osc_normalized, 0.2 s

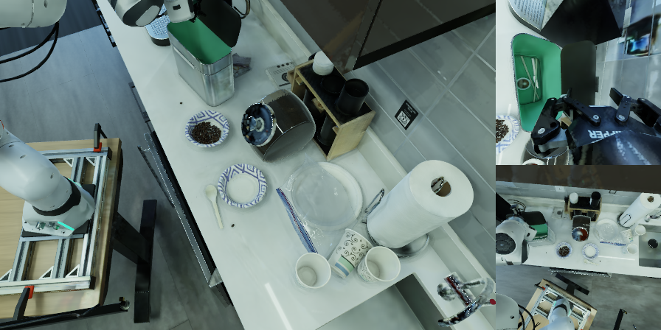R 493 498 327, 41 59 -69, 59 41 70, 84. Camera 544 -410 988, 3 46 -89, 100 -6 0

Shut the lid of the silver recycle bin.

[-0.001, 0.003, -0.001, 0.000, 0.000, 0.000, -0.99]
